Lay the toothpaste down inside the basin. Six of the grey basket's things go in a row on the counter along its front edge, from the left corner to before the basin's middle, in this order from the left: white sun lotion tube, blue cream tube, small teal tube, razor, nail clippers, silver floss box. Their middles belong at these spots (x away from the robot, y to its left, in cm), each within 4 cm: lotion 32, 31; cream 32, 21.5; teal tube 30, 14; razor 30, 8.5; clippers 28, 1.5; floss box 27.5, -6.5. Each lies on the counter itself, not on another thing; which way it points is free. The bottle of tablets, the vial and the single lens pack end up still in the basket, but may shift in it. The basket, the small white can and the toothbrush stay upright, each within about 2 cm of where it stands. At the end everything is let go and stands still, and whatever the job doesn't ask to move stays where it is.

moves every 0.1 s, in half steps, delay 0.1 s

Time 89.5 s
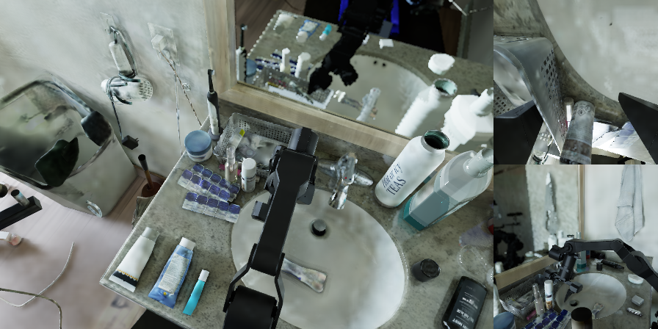C558 R512683344476592531466522409085

R512502514507496493500
R514502514507496493500
R497500508503488490500
R481498503502480486500
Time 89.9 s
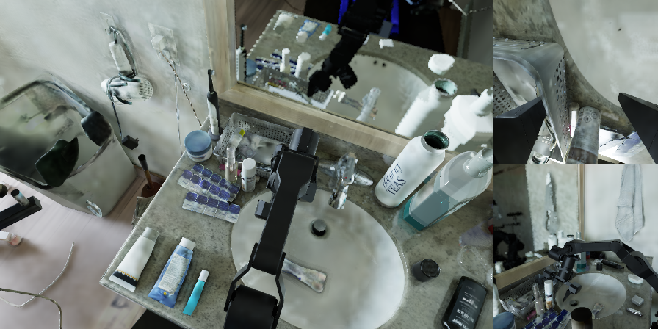C558 R514684347479592534470527409085

R482496501502486490500
R494498501
hold
hold
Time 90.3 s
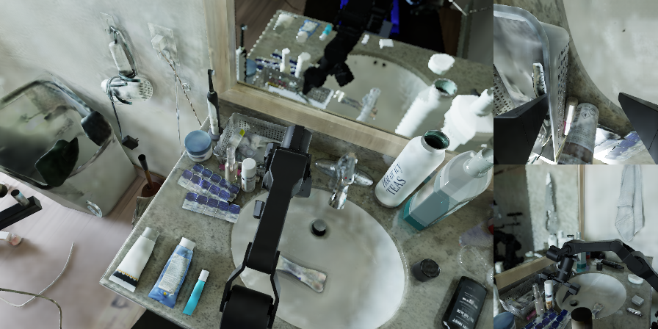C558 R512684347481592533478529407085

hold
hold
R513506496498492488500
R528514492496484475500
R531514493497480469500
